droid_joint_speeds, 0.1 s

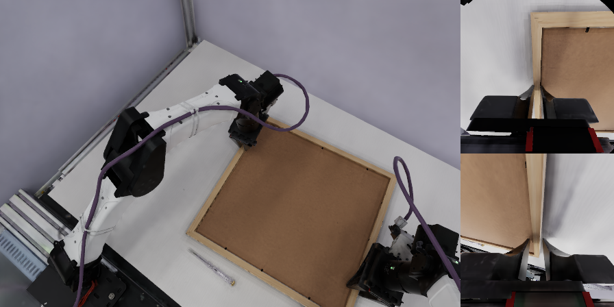R joints 5 113 78 -51 -13 3, 333 -227 23, 3 24 -97, 6 -97 -24, 31. L joints -14 140 123 -59 -5 -18, 492 187 27, 26 2 -96, 8 -100 0, 15. Camera 137 -6 756, 37 26 -89, 57 -82 0

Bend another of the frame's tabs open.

[0.34, -0.07, 0.10, -0.21, 0.66, 0.30, 0.54, 0.00, -0.01, 0.00, -0.01, 0.00, 0.00, 1.00]
